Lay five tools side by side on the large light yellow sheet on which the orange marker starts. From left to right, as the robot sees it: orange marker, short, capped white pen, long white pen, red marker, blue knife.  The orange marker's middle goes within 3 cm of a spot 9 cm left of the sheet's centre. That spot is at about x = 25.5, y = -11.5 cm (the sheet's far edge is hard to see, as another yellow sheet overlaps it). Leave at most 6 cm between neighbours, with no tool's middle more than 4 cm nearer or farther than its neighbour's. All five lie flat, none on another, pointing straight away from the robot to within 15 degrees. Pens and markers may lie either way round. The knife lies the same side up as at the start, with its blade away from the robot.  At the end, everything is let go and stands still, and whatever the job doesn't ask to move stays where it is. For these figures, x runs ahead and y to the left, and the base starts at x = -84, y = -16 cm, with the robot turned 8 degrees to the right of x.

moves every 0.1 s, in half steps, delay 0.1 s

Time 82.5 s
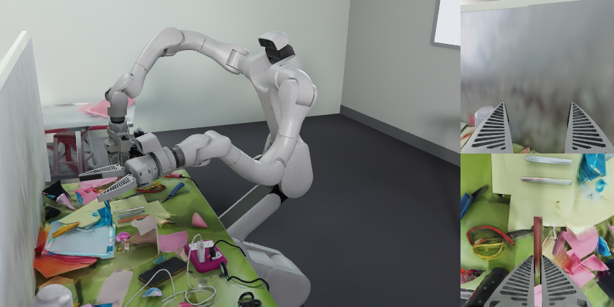C520 R381683681494599513416501446010e433560730 L405625517422514439438491578118e538652608 E500527

R508488469501460498490
R510490469501460498490
R510494469500462500490
R510496469500462500490
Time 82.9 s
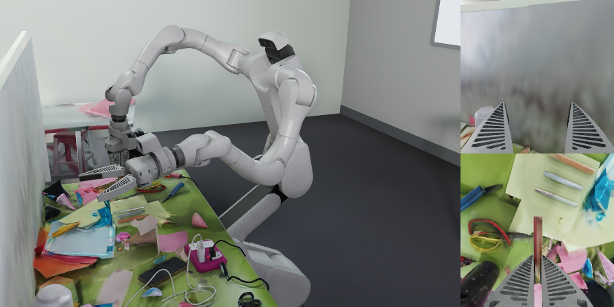C520 R382680674491599511434502425010e434558729 L405625517422514439438491578118e538652608 E500527

R509500467500462500490
R509502467501462498490
R507504466501462498490
R509510467501462498490
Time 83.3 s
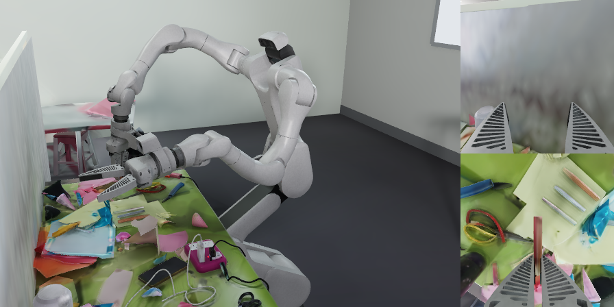C520 R384680666488599508457502410010e434557727 L405625517422514439438491578118e538652608 E500527

R511514463500460500490
R513514464500460500490
R514518467501462498490
R512520466499462497490
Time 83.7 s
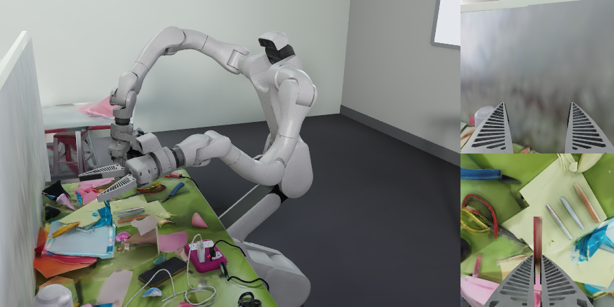C520 R385681659485599505484502401010e434559725 L405625517422514439438491578118e538652608 E500527

R511526468499462497490
R511528472501462498490
R512532475501462498490
R511534477501462498490
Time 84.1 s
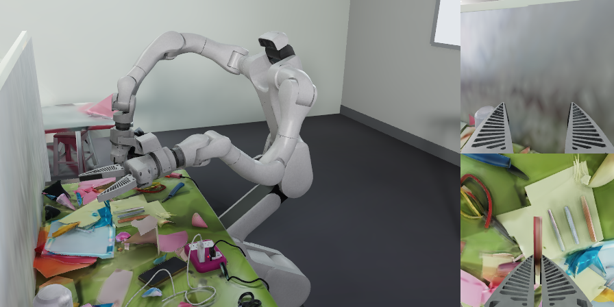C520 R386686652485599501512502401010e434563721 L405625517422514439438491578118e538652608 E500527

R511536481501462498490
R512538484499460497490
R511540490499470497490
R511538496501482498490
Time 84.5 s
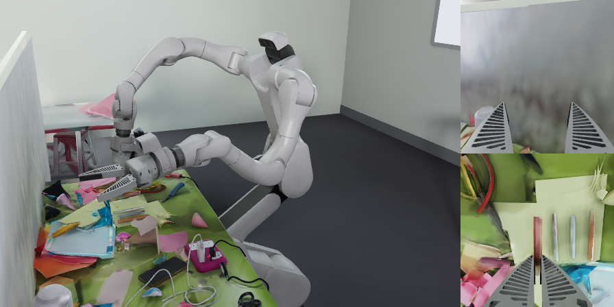C520 R388692647485599496538502408010e434568718 L405625517422514439438491578118e538652608 E500527

R505526498501490498490
R504522502
R501522503
R502522505
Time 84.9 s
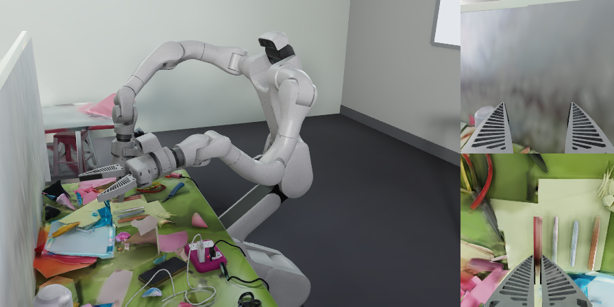C520 R389696646486599495544502410010e434572716 L405625517422514439438491578118e538652608 E500527

R500516504
R498514504
R496514503
R496514503
